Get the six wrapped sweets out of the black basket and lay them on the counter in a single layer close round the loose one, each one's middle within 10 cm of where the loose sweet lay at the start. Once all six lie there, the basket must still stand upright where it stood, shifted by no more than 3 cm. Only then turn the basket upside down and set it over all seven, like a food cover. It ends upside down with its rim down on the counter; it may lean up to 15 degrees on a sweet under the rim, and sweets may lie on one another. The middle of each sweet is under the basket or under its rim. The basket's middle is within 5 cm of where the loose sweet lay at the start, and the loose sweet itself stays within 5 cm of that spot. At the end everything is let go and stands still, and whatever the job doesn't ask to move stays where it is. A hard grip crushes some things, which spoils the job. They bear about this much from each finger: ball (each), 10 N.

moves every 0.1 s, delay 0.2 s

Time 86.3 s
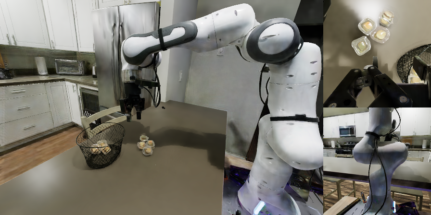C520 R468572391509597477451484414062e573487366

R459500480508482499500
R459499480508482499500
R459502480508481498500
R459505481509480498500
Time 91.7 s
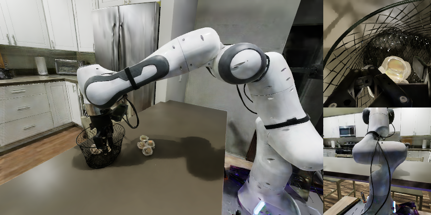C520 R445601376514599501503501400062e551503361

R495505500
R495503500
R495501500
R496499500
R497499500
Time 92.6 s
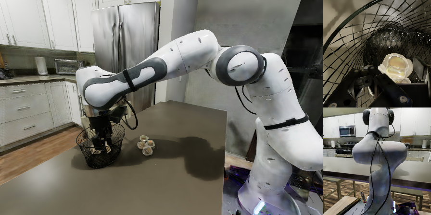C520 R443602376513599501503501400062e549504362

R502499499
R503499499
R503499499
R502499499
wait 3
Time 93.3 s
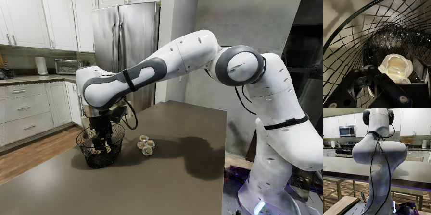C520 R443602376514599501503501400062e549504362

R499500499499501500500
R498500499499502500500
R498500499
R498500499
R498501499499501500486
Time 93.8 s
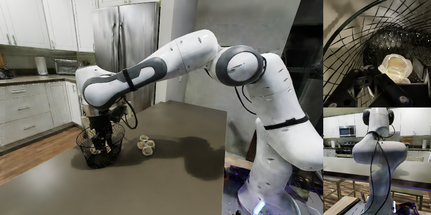C520 R443602376514599501503501400062e549504362

R498502499499501500486
R498502499499501500489
R499502499
hold
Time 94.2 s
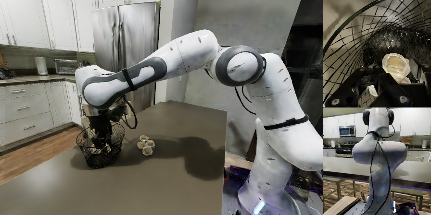C520 R443601376514599501502501400048e549504362

hold
hold
hold
hold
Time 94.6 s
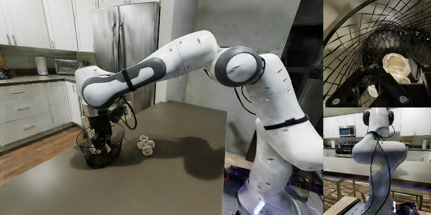C520 R443602376514599500501500400048e549505362

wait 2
R502499501
R505498501
R508496500
R511494500
R511489499
R512484499
R511477498
R509472498
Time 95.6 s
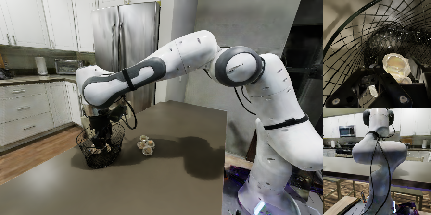C520 R443601376514599500501500400048e549504362

R508477498
R507484499
R506491499
R505496499
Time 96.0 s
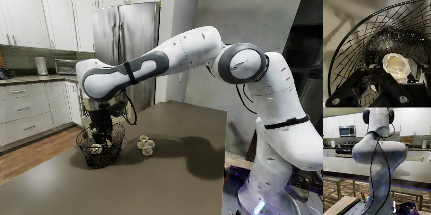C520 R444595376514599500501500400048e551502362

R505497499
R505497499
R505497499
R505497499
R504498499
R504499499
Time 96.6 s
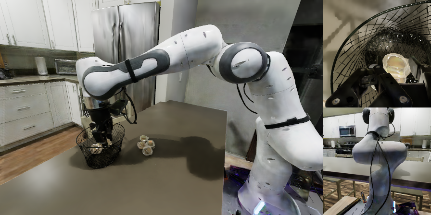C520 R444594376514599500501500400048e551502362

R503500500
hold
hold
hold
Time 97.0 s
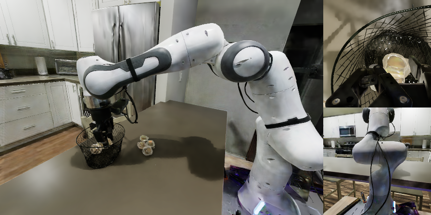C520 R445594376514599500501500400048e552501361

R498501501
R498501501
R498500501
R498500501
R498500500
R498500500
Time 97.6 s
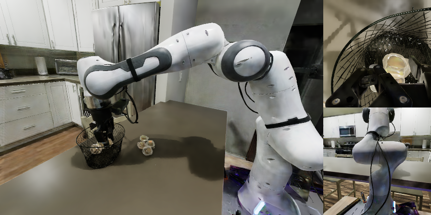C520 R446594376515599500501500400048e552501361

R498500500
R500487501500498501500
R502474503500497500500
R508454506500493500500
R515438509500489500500
R528435516500484499500
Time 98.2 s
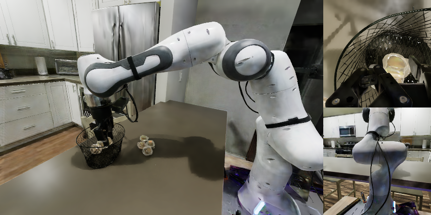C520 R445592376513599500503500400048e553500361

R538438521501481499500
R546460525501482498500
R551481527502483498500
R554497527503485498500
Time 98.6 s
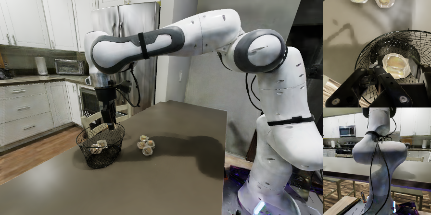C520 R451572380511599500518498402048e561493362

R553509526503485498500
R550515526503485499500
R549518525503486499500
R547521526503486500500
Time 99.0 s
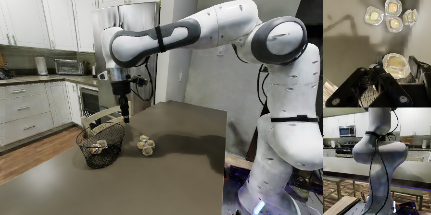C520 R464570387512599502533498406048e572487362

R546523526503486500500
R545524526503486500500
R533516519503490500500
R530516518503490501500
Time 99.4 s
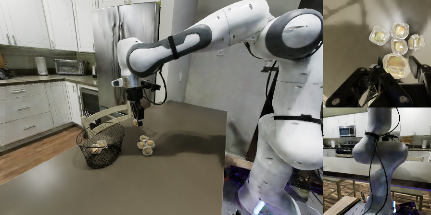C520 R476577394512599503546497411048e581483361

R526515517503490501500
R526515518503490501500
R524514518503492500500
R520510516503493500500
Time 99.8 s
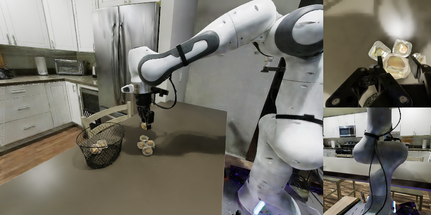C520 R484582397512599504553497415048e586481361

R514509513503494500500
R510508511503495501500
R507507510503496501500
R506506510503496500500
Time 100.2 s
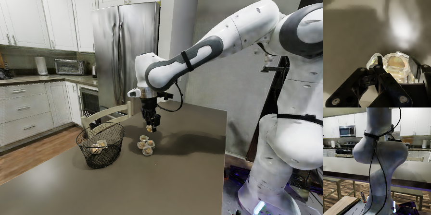C520 R490587400512599505560497420048e589480360

R505505510503496500500
R505505511503496500500
R504505511503497500500
R503502510503498500500
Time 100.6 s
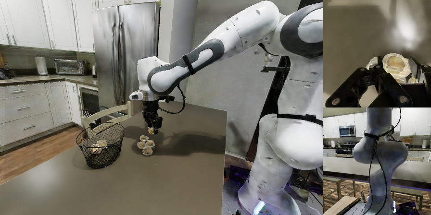C520 R492590401511599506562498422048e590480360

R502500509503498500500
R501498509503499501500
R500497509503499501500
R500496509
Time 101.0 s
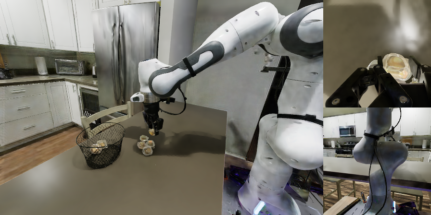C520 R493592401511599506563498423048e590480360

R500496509
R500496507
R500498504
hold
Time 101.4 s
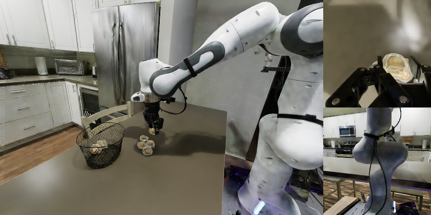C520 R493591403511599508564499423048e590480360

hold
hold
R499501498
hold
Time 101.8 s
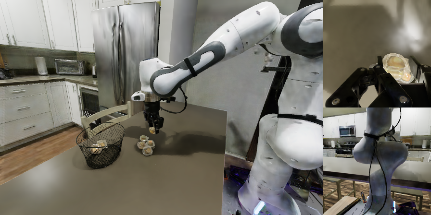C520 R493591404510599509564500423048e591480360

hold
hold
hold
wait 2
R500510500
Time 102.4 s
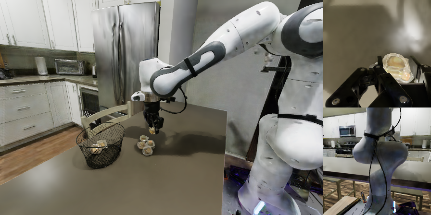C520 R493591404510599509564500423048e590480360

R499520500
R500527500
R499531500
R498527501
R497522501
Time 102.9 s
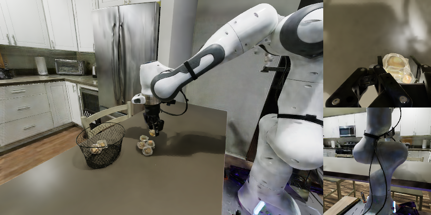C520 R493595403510599509565501424048e590480360

R497514501
R497508501
R497504502
R498502502
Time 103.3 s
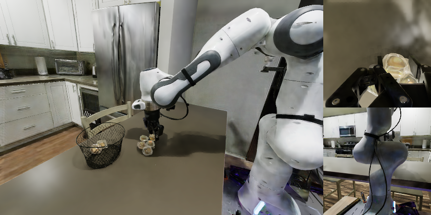C520 R493601403510599509565500424048e587481361

R498502501500501499514
R498502501500501499514
R498502501500501499512
R497501501
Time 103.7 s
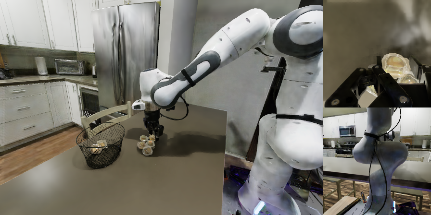C520 R493601403510599509565500424055e587481362

R497500501
R497499501
hold
hold
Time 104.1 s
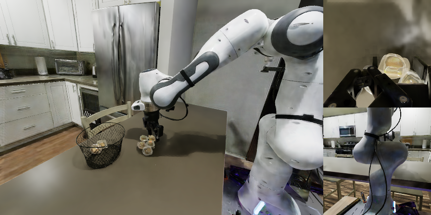C520 R493602404510599509564500423062e586481362

hold
R502499499
R503499499
R502492499
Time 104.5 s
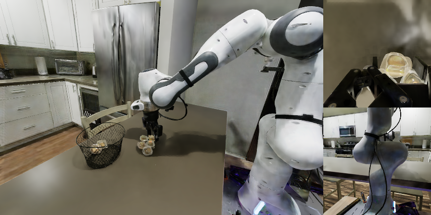C520 R492602404510599509564500423062e585481362

R502485499
R501473499500503501500
R500463498500506502500
R490451492500511503500
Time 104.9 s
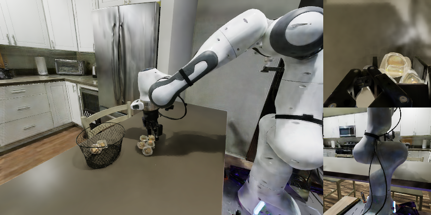C520 R492601404511599509564500423062e586481362

R480444486499516504500
R470450479499516505500
R464460475498516505500
R462472474497514504500
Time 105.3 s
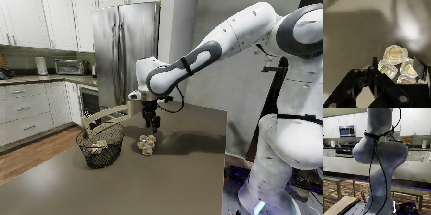C520 R489588404510599510555502417062e588480361

R459479475496514503460
R456483476496514503460
R455485477496514503460
R453489477496514503469
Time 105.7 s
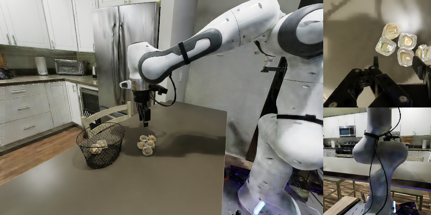C520 R479577397507599509543505410055e586481360

R451492476496514502479
R451494476495514502489
R449497476495514502500
R448500476495513502500
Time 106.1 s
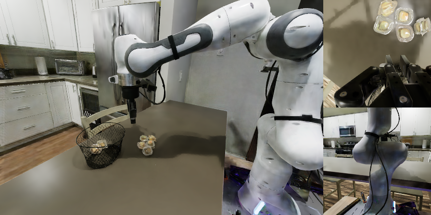C520 R468573393505600508531506405020e579483360

R449501476495513502500
R448505476495514502500
R448507475495514503500
R449509476495514503500
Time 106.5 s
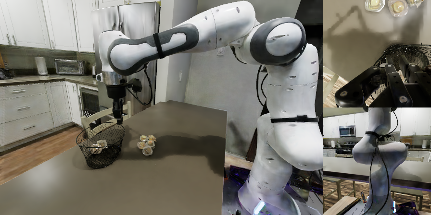C520 R453572386504600506517505402018e568489361

R456517479495513502500
R464522483495512502500
R472524487496510501500
R477522489496508502500
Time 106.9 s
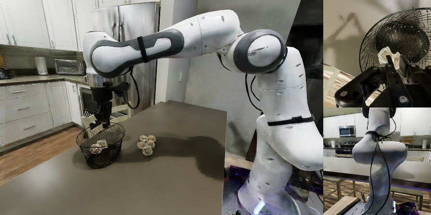C520 R441576380502600504503504400018e559495361

R481517491496506502500
R483513492496505503500
R485511494496503503500
R486510494496503503500
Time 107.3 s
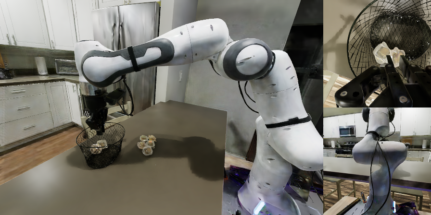C520 R436582377503600503495504400018e553500361

R487510494496502503500
R488510494497502503500
R488510494497502503500
R489509494497502503500
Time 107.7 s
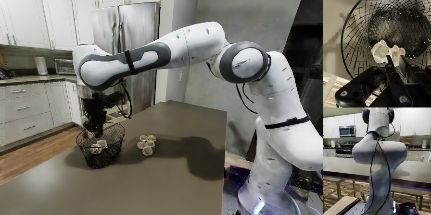C520 R435585377503600503493503400018e551502361

R490506495497502503500
R491503496497501503500
R492501497497501503500
R493501497497501503500
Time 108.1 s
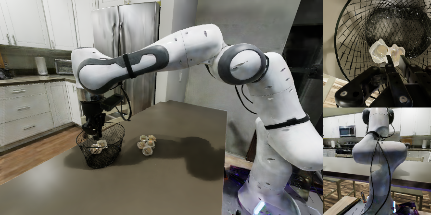C520 R433588376503600503492503400018e550503361

R493501497497501503500
R495501498497500502500
R497501500
hold
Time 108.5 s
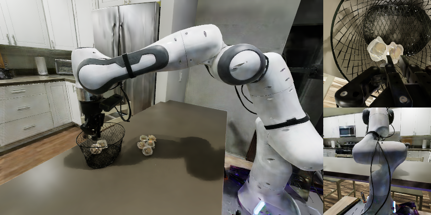C520 R432587375501600502491502400018e550503361

hold
hold
hold
hold
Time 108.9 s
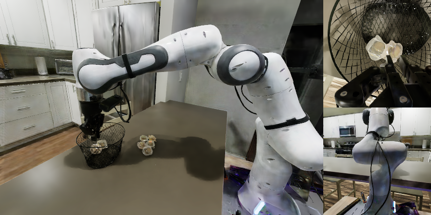C520 R432588375500600500490500401018e550503361

hold
hold
hold
hold
hold
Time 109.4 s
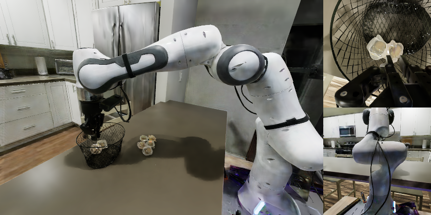C520 R431588376500600500491500400018e550503361

R500507498500499500500
R500513498500498500500
R500515498
R500516498
R501515497
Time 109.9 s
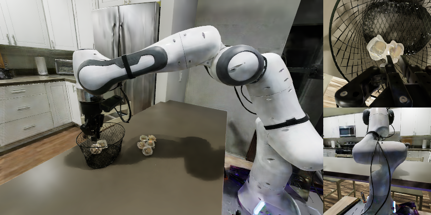C520 R431589376500600500492500400018e549504362

R502513497
R503512497
R504508497
R504508497
